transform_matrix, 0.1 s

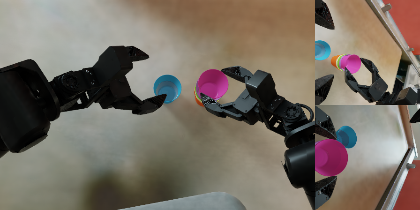R 431 -101 162, 47 63 -61, 80 -60 0, 78. L 406 33 270, 38 -69 -62, -87 -49 0, 92. Camera 186 16 1046, 19 2 -98, 9 -100 0
right matrix: 0.365 0.801 0.474 0.431 0.494 -0.598 0.631 -0.101 0.789 0.004 -0.614 0.162; gripper: 0.078
left matrix: 0.302 -0.873 0.384 0.406 -0.540 -0.489 -0.685 0.033 0.785 0.000 -0.619 0.270; gripper: 0.092

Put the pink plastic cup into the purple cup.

right matrix: 0.369 0.801 0.471 0.429 0.493 -0.599 0.631 -0.100 0.788 -0.001 -0.616 0.153; gripper: 0.065
left matrix: 0.301 -0.873 0.384 0.406 -0.540 -0.488 -0.685 0.034 0.786 -0.001 -0.619 0.271
